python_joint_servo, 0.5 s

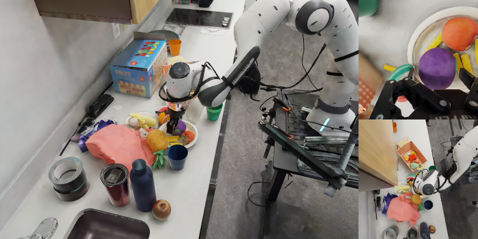R joints 17 39 12 -94 -29 130 50, 634 271 38, 12 -21 -97, 9 98 -20, 88. Camera 378 1057 850, 21 -70 -68, -96 -29 -1
arm.servo_j([0.297, 0.676, 0.201, -1.638, -0.498, 2.268, 0.868])
arm.gripper.move(0.088)

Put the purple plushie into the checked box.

arm.servo_j([0.299, 0.692, 0.191, -1.643, -0.510, 2.294, 0.885])
arm.gripper.move(0.048)
